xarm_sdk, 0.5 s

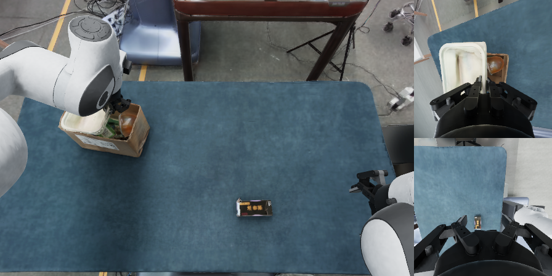R 313 -358 321, 1 -1 -100, -100 -3 -1, 85. L 610 264 222, 4 26 -97, -17 -95 -26, 7. Camera 248 -31 867, 39 0 -92, 2 -100 0
right.set_servo_cartesian([312.5, -358.3, 320.6, -179.4, -0.5, -88.2])
right.set_gripper_position(849)
left.set_servo_cartesian([610.4, 263.5, 221.8, -165.0, 0.3, -10.1])
left.set_gripper_position(74)

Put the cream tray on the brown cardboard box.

right.set_servo_cartesian([312.4, -358.1, 320.5, -179.4, -0.6, -88.2])
left.set_servo_cartesian([612.7, 269.2, 206.6, -165.6, 1.0, -10.1])
left.set_gripper_position(1)
